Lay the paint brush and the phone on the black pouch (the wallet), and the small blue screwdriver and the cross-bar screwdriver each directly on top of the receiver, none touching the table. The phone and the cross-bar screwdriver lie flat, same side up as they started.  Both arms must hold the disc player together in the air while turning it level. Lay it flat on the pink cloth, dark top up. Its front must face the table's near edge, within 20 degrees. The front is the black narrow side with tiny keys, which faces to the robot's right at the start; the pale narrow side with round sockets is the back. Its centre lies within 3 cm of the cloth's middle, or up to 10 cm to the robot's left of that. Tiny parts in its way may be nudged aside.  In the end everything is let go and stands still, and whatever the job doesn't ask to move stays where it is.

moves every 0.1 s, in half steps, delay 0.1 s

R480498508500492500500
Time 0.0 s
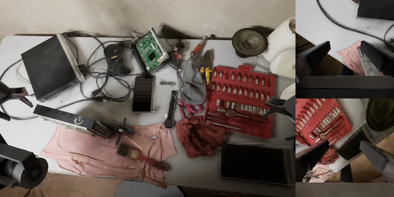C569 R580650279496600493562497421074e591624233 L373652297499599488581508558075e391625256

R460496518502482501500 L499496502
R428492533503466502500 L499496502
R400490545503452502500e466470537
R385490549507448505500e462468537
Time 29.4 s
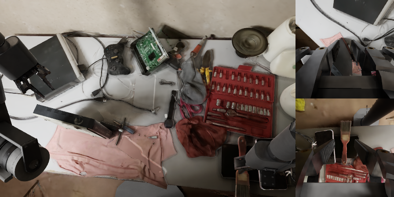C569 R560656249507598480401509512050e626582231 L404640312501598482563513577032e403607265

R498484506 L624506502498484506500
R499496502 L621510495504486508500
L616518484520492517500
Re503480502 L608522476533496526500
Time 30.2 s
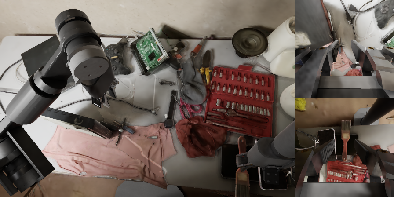C569 R560653250507598480401510512050e626577233 L456650302488599500548506588032e407606265

L556562417508504503500
Re503476502 L535566419508502503500
Re502474504 L517554441e496536478
R503498502 L503538465
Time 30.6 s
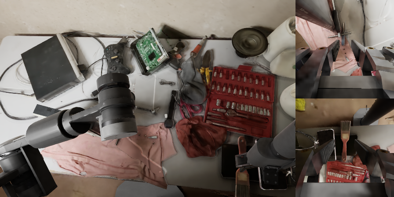C569 R560653250507598480401510512050e627575233 L466662286487599504549503587032e408612261

L496518488
L498506496
hold
hold
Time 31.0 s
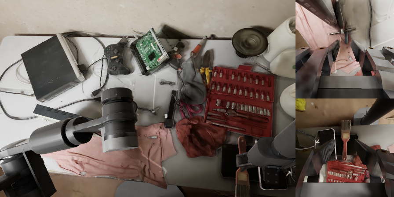C569 R560653250507598480401510512050e627574233 L466664284487599504549503587032e407614260

hold
hold
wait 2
L499510502
L498522503
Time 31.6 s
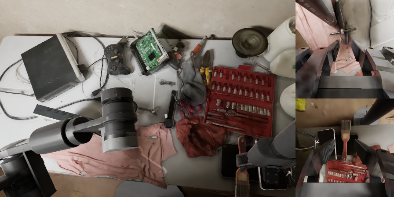C569 R560653250507598480401510512050e627574233 L466665284487599504549503587032e407615260

L495534504
L494544505
L492544504
L492540501
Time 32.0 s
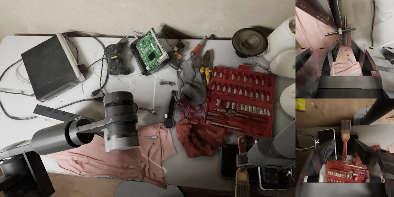C569 R560653250507598480401510512050e627574233 L465673286488599504549503587032e405617259

L494536501
L493532503
L494524501
L496520499e504516483
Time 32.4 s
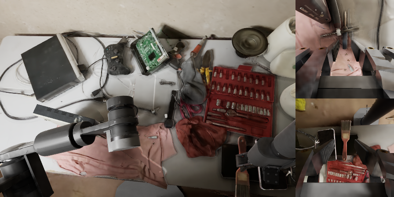C569 R560653250507598480401510512050e627574233 L464679286487599504549503587032e403620258

L498514499e507514483
L501508496
L501502498500500500474
L500500500500500500474
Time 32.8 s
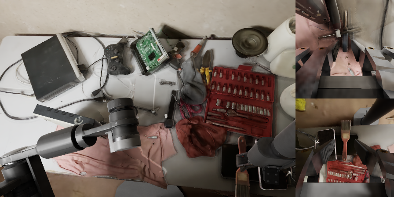C569 R560653250507598480401510512050e627574233 L463682286487599504549503587027e403622256

L500502500499500502485
L500502500500500500494
L505498496500500500494
L510498492500500500494
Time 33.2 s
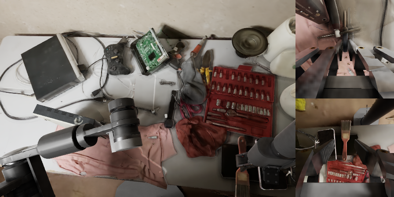C569 R560653250507598480401510512050e627574233 L464682286487599505549503587013e404622256

L520498499
L532496503
L529494518
L521494532
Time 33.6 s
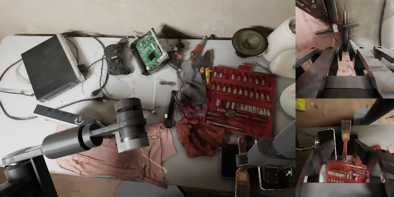C569 R560653250507598480401510512050e627574233 L468681287486599504549503587013e407618257

L514494539
L509492543
L506492536
L502494528
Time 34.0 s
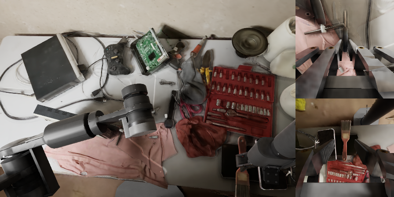C569 R560653250507598480401510512050e627574233 L471681294487599504549503587013e409612260

L501496516
L501498506
hold
hold
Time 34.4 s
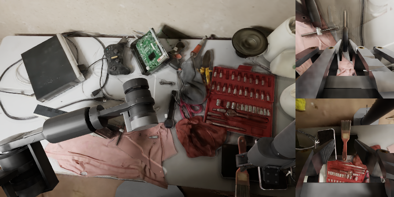C569 R560653250507598480401510512050e627574233 L471680296487599504549503587013e409609262

hold
L496478502
L494458505500504500490
L463436521501508498490
L433420533502510497490
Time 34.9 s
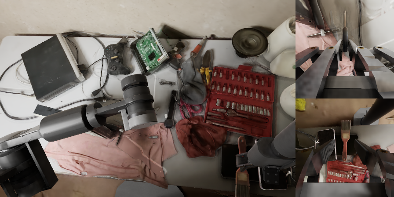C569 R560653250507598480401510512050e627574233 L469672297487599504552503585013e406608265

L409432546501510496490e427506527
L395446551501510496490e421510522
L392460549502508497490
L388468551501508498490
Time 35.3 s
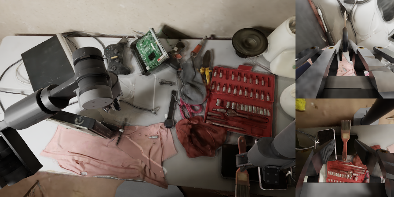C569 R560653250507598480401510512050e627574233 L451660305490599506559501581013e393608270

L383476552500508500490
L380480555503506500490
L380486555503506500490
L379492554502508501490e417500500
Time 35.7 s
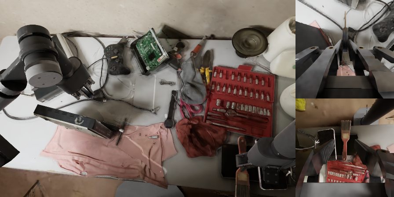C569 R560653250507598480401510512050e627574233 L428655316492599507565500576013e373607273

L379496554500506503490e422500496
L383502552499506502490
L382506554499506502490
L379510554500504503490
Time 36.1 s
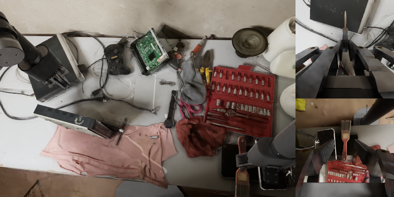C569 R560653250507598480401510512050e627574233 L404655327492599507571501571013e357606273

L380516552500504503490e436496487
L380522552500504503490e446498486
L389538549500502503490
L391550548499502504490
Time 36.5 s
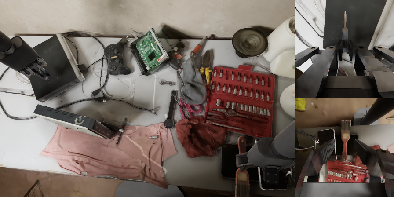C569 R560653250507598480401510512050e627574233 L377660340491599509575501567013e343604271

L425546530
L459538513
L485526504
L493518500
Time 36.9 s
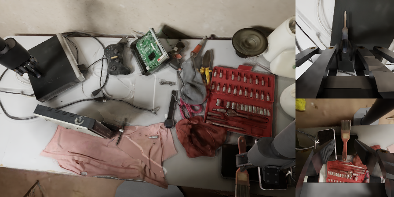C569 R560653250507598480401510512050e627574233 L367667345490599508575502566013e338603269

L497508500500500500521
L498502499500500500521
L498500499500500500518
hold
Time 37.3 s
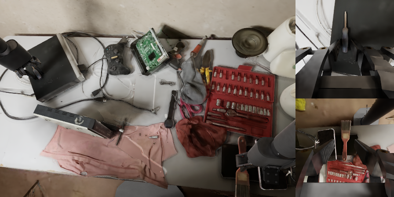C569 R560653250507598480401510512050e627574233 L366669345490599508575502567030e338604269

hold
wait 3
L507480500
L516460502500500503500
L557444506506494509500
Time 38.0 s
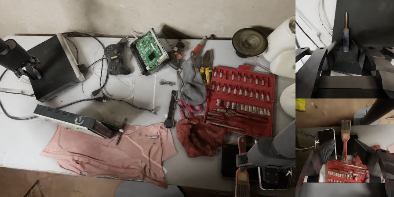C569 R560653250507598480401510512050e627574233 L366667344489599508574503567032e340603270

L595436508510490514500
L620448499510490514500
L633460488510488514500
L635474475506488512500e631502512
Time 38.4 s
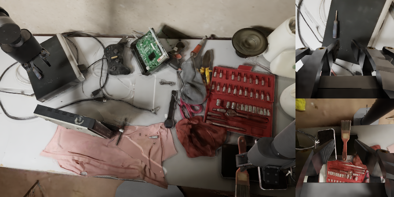C569 R560653250507598480401510512050e627574233 L388655344476596512565507575032e358600276

L635480465506488509500e631504502
L637486452504488505500
L630488447501490506500
L625492441500490503500
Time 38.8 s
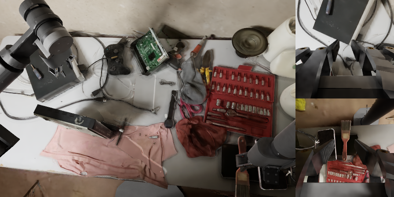C569 R560653250507598480401510512050e627574233 L411652336469594512557508582032e380599276

L622496434500488500500
L615502427498488499500
L612504420497490500500
L604510414496490499500
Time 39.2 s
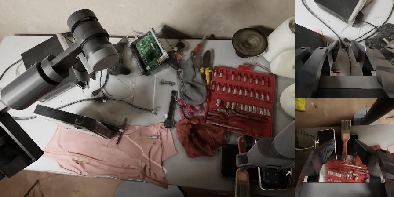C569 R560653250507598480401510512050e627574233 L435651322466594509548509587032e400598272

L599516408497488498500e546476491
L582528404498488499500
L563534407500490500500
L534550414499492502500
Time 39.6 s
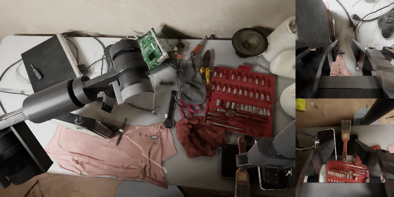C569 R560653250507598480401510512050e627574233 L455658299467594502536511593032e410596269

L509564421499492502500
L499554443
L491538467
L492520487e503538478
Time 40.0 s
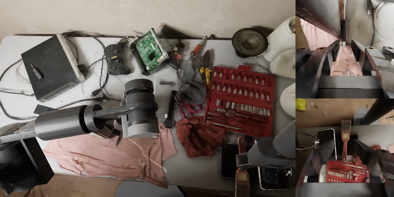C569 R560653250507598480401510512050e627574233 L457667288467594501533511594032e410602266

L496506495e509526480
L503504492
hold
hold
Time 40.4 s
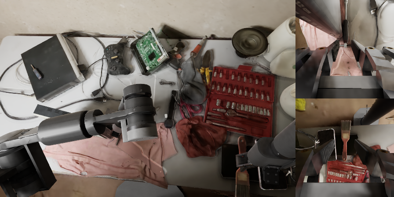C569 R560653250507598480401510512050e627574233 L455669287466594501533511594032e409607264

hold
L499510502
L497520500
L491532499
L487542501e501540474
L487538501e506544467
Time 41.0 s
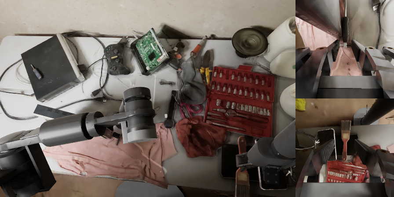C569 R560653250507598480401510512050e627574233 L454674289466594502534510594032e409610262

L494534488
L495524494
L493520500
L494514501e506516485
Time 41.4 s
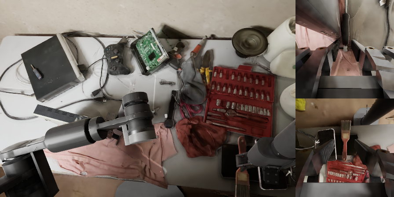C569 R560653250507598480401510512050e627574233 L453679287467594501533511594032e408615259

L496508499e509514484
L502506494499498502475
L501500498499498502475
L500500500500500500484
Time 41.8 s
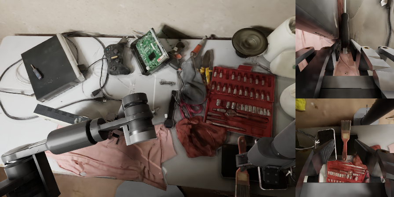C569 R560653250507598480401510512050e627574233 L452681288466594501532511594021e408617257

L500500500500500500489
L502496501500500500489
L504490501500500500489
L509478504
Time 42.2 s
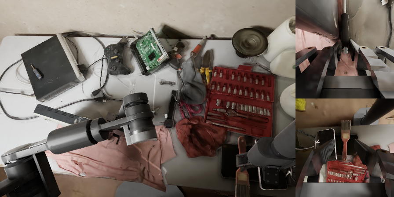C569 R560653250507598480401510512050e627574233 L453680287466594500533512594019e409615258

L512468511
L513464519
L515464523
L512470521
